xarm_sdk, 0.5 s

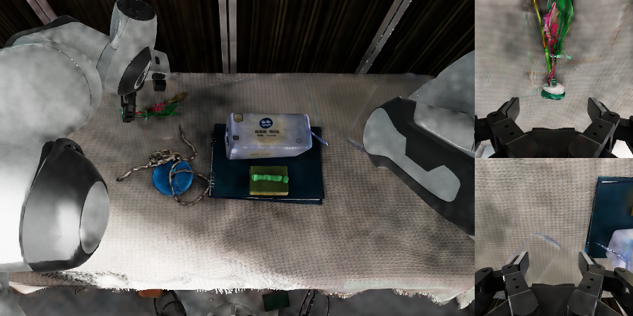R 538 -298 197, 17 1 -99, -7 100 0, 63. L 631 339 72, -10 33 -94, -95 -31 0, 85. Camera 201 4 851, 37 3 -93, 9 -100 1
right.set_servo_cartesian([538.0, -298.3, 196.7, -179.8, 9.8, -176.0])
right.set_gripper_position(629)
left.set_servo_cartesian([631.0, 339.4, 72.1, -179.8, 20.2, -72.0])
left.set_gripper_position(849)

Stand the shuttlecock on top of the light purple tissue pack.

right.set_gripper_position(633)
left.set_servo_cartesian([628.9, 349.7, 39.4, -179.7, 20.2, -72.0])
